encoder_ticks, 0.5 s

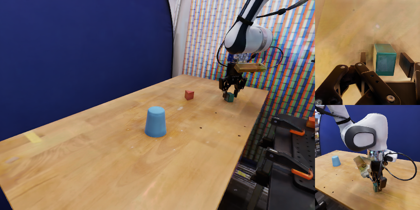R joints -21 25 -9 -134 10 158 2, 428 -264 29, -3 0 -100, 64 77 -2, 58. Camera 242 600 330, 54 -73 -41, -79 -61 3
1810,2337,1947,523,2162,3850,2065,58

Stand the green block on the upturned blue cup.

1794,2339,1963,517,2187,3871,2039,57
